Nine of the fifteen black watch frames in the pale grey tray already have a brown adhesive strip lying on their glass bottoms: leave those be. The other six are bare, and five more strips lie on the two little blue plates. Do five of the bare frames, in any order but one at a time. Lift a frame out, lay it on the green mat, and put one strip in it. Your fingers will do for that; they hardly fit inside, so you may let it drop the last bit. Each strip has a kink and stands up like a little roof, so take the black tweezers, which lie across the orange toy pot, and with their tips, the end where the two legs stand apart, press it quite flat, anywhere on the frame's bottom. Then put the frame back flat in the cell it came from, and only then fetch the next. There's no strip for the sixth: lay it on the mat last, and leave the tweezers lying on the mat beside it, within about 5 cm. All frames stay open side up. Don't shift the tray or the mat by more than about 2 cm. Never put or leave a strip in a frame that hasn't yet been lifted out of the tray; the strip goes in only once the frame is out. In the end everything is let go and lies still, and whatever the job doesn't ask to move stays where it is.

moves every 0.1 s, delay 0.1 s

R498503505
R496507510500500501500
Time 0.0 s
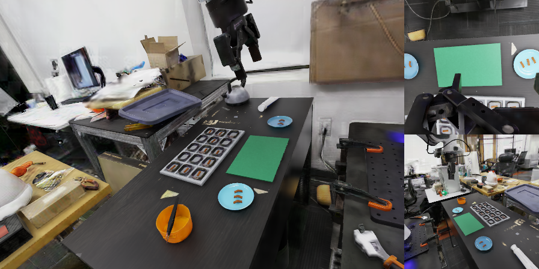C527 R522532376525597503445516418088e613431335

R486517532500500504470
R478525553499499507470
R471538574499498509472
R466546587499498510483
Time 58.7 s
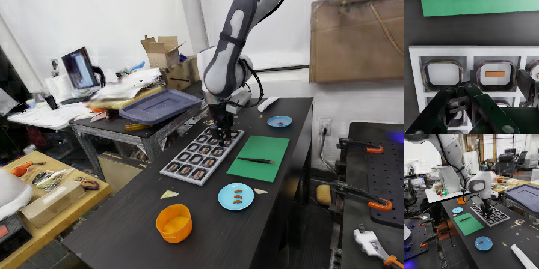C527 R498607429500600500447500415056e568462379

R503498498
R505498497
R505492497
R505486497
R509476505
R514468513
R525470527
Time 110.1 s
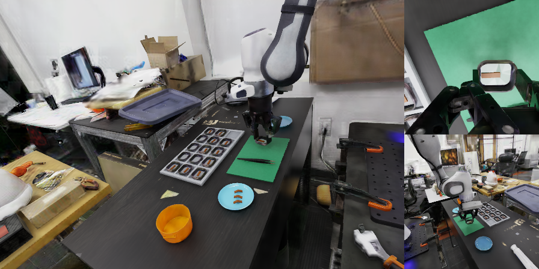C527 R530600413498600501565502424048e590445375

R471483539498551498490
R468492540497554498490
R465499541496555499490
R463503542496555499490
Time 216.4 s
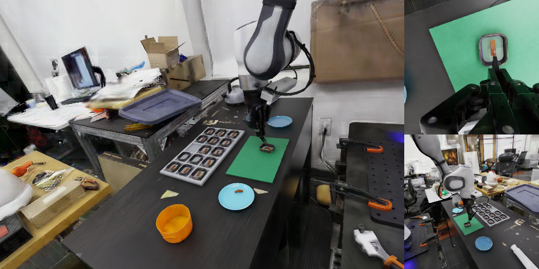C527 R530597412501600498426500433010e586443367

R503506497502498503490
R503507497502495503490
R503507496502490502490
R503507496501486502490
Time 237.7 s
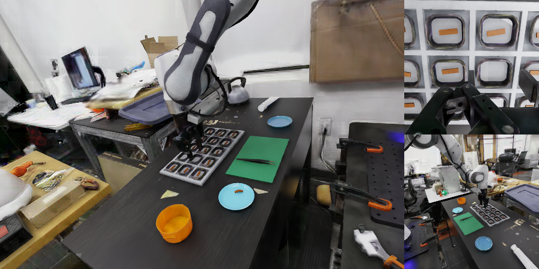C527 R470602409502600498448500415058e557468371

R495507501502503502500
R494507502502502502500
R495507501502502502500
R497505501
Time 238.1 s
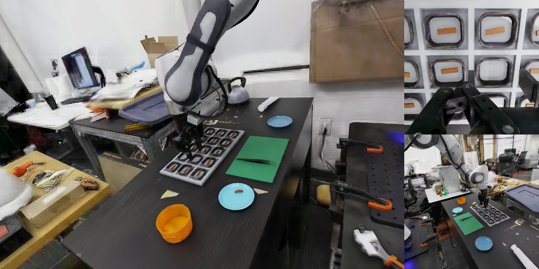C527 R469602409501600498446499416058e557468371

R498503501
hold
hold
hold
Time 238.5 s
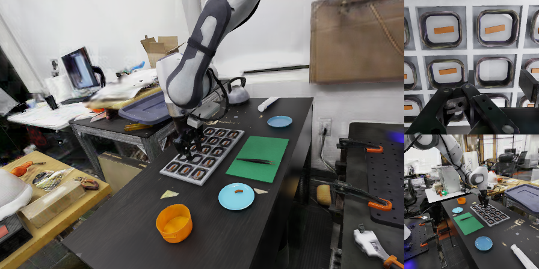C527 R469604409500600499445499416058e556469371

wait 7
R500501500
R500504499
R500507499
R500509499
R500511500
R500513500
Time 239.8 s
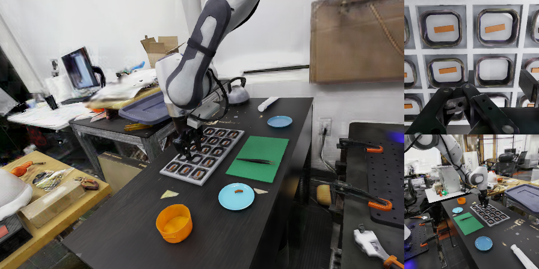C527 R469604409500600500446500416058e556469371

R499512500
R499511500
R499508500
R498506500
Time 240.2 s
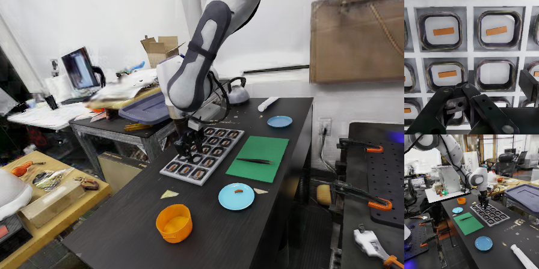C527 R469606409501600500446500416058e556470371

R498506500
R498505501
R498505501
R498504501
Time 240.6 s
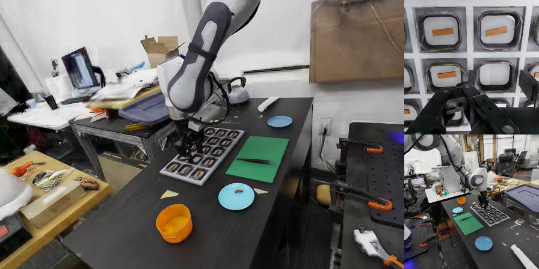C527 R469607409500600500446500416058e555470372

R498502501500500500460
R499500501500499500460
R501499499500499500460
R504498498500500500460
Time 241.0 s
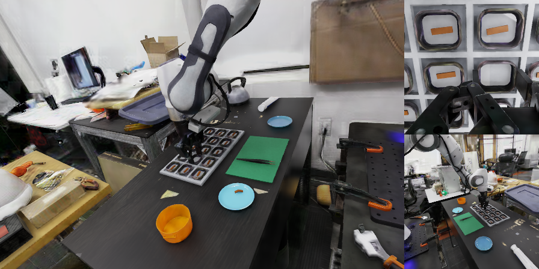C527 R468607410500600500446500416048e555471372

R504491498500500500460
R504484498500500500460
R514473497500493500490
R524463497500487500490
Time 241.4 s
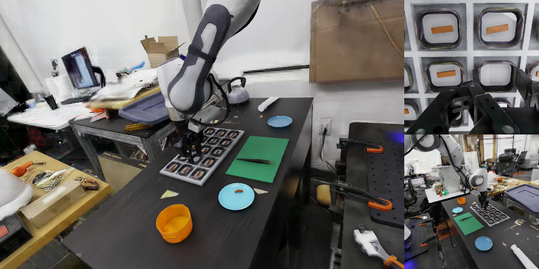C527 R468606410500600501446500416048e556469372

R551466495499472499490
R576472492498459499490
R596480491498450499490
R606485489498444499490
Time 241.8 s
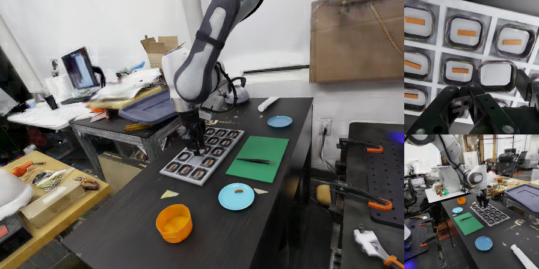C527 R480600412500600501476501403048e564462373

R610487486498442500490
R609487484499440500490
R607487483499440501490
R605487483500440501490
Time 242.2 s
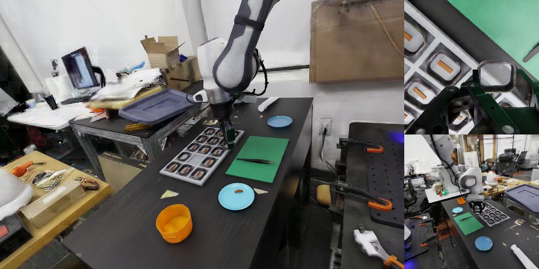C527 R505601412501600500526499403048e577453375

R589493484500450501490
R574499486501459500490
R548506487501473500490
R527512487501483500490
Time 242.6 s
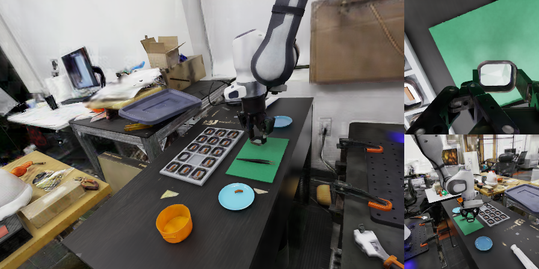C527 R530602411501600499569499428048e588446375

R514511490500490501490
R508511492500494501490
R506509494500496501490
R506507495500497500490
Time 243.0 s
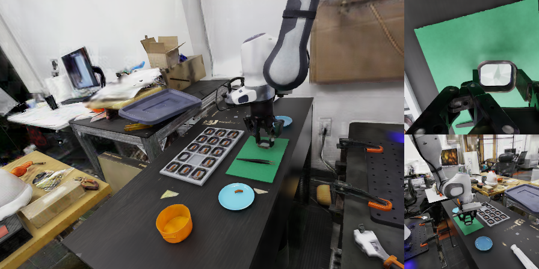C527 R532606409500600500573500432048e588447376

R505505495
R504503496
R503501497
R503500497
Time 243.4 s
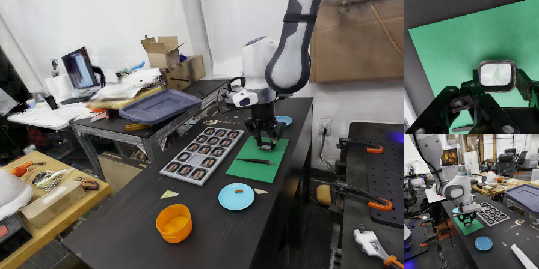C527 R533607409501600500574499433048e587448377

R503499498
R503499498
R503499497
R503499497
R503499497
R503499498
R502498499
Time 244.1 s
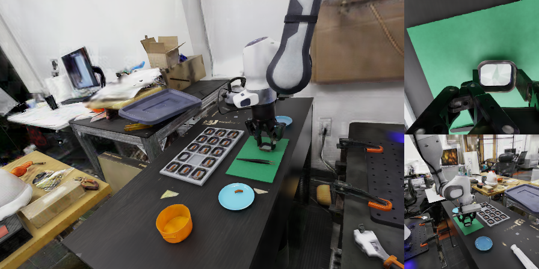C527 R533607408501600500574499433048e587448377

R501498500
R501497500
R501497501
R501497501
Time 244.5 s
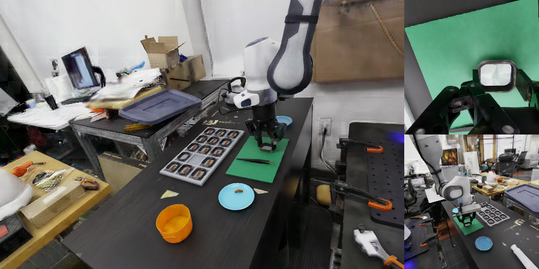C527 R533608408501600500574499433048e587448377

R501497500
R501498500
hold
hold
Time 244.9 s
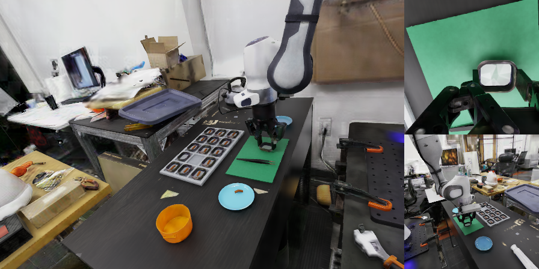C527 R533607408500600500575500433048e588448377

hold
hold
hold
R500501500500500500518
R500501500500500500518
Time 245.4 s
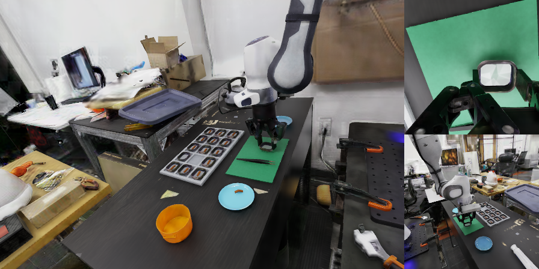C527 R534607408500600500575500433048e588447377

R500500500500500500518
R500500500500500500511
R501499499
R503499497
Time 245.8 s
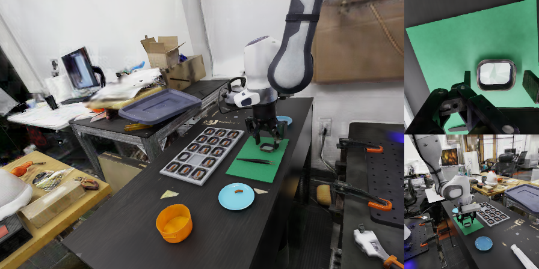C527 R534607408501600500575500433066e588447377

R502492497
R502485498
R495474492500504501500
R490465485499508500500
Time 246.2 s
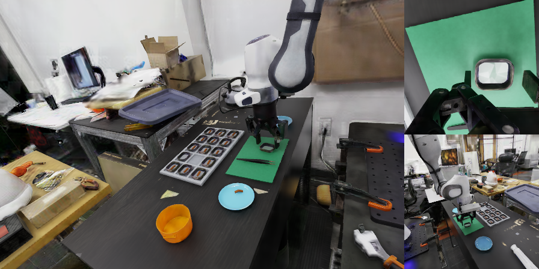C527 R533605408500600501574501433065e589446374

R479467465499518499460
R469471449499527499460
R459482434499535498460
R453490425499540498468
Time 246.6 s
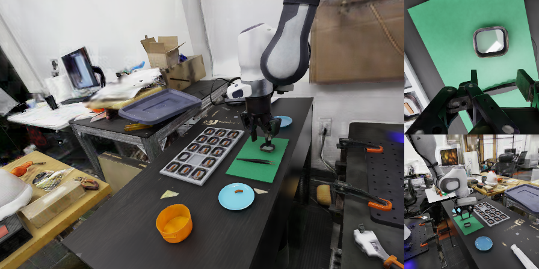C527 R526597399498600500562501422047e589442367

R450495423499543498479
R449498425499545498489
R451499434499543498500
R452501442499540498500
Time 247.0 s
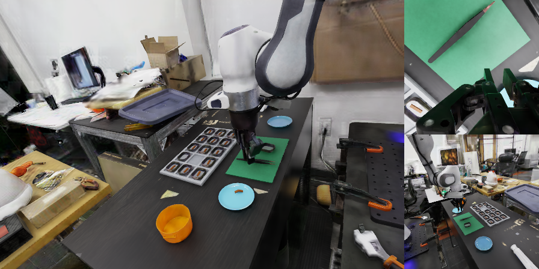C527 R510594372498600501522501403020e583441358

R463508460498530498500
R474515475498522497500
R485522490498514497500
R492527499498509497500
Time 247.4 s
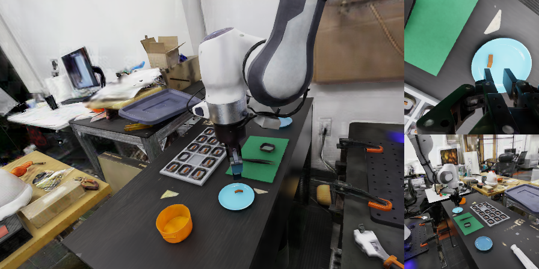C527 R502595361498600501499501400020e578442354

R494525502499506497500
R493522502499504498500
R491517500499503499500
R490512499
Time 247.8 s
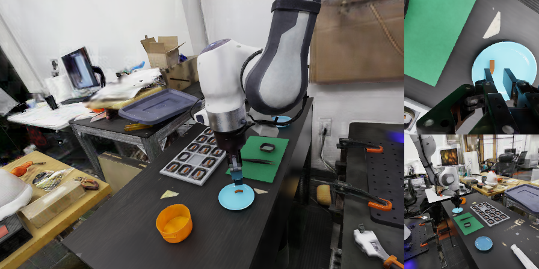C527 R502599361500600500496500400020e575444355

R491510499
R491508499
R492508499
R492508499
